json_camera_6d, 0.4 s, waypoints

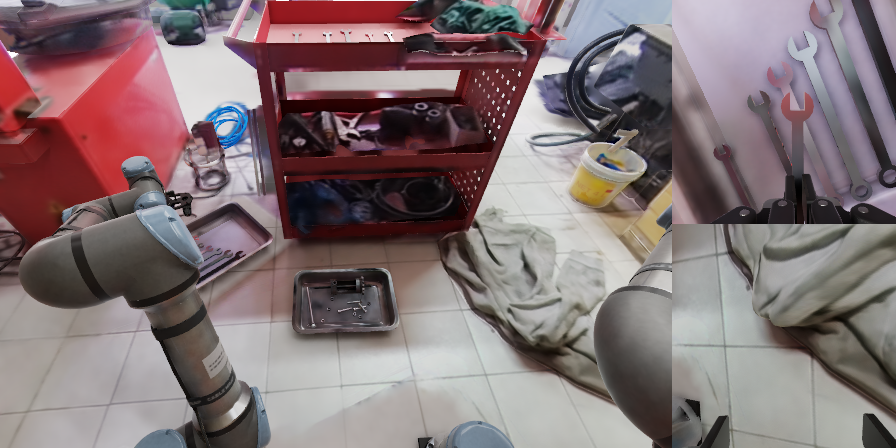R 683 222 747, -39 64 66, 92 25 30, 88. L -534 57 1124, 0 68 73, 35 69 -64, 8. Camera 959, 1 -69 -73
{"right": {"position": [0.683, 0.222, 0.747], "rotation": [-0.029, -0.727, 0.686, 0.921, 0.248, 0.301], "gripper": 0.088}, "left": {"position": [-0.534, 0.057, 1.124], "rotation": [0.937, -0.256, 0.237, 0.348, 0.685, -0.640], "gripper": 0.008}}

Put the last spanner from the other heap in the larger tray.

{"right": {"position": [0.683, 0.222, 0.747], "rotation": [-0.028, -0.726, 0.687, 0.920, 0.249, 0.301], "gripper": 0.088}, "left": {"position": [-0.568, 0.053, 1.160], "rotation": [0.734, -0.502, 0.458, 0.679, 0.537, -0.500], "gripper": 0.000}}
